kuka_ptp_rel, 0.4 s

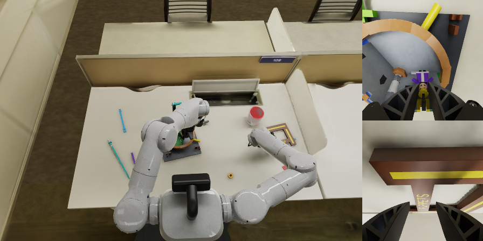R joints 3 -24 -43 -86 -31 31 63, 411 -577 37, 16 -69 -70, 98 20 3, 37. L joints -27 -109 62 -60 -90 53 -57, 434 -1 111, -11 24 -96, -97 -25 4, 21. Camera -106 45 1272, 48 -3 -87, -4 -100 1

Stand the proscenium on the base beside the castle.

R: PTP_REL {A1 -3.60, A2 -1.67, A3 0.60, A4 5.30, A5 2.26, A6 -1.92, A7 -4.23}
R: GRIP(34.0)
L: GRIP(20.1)
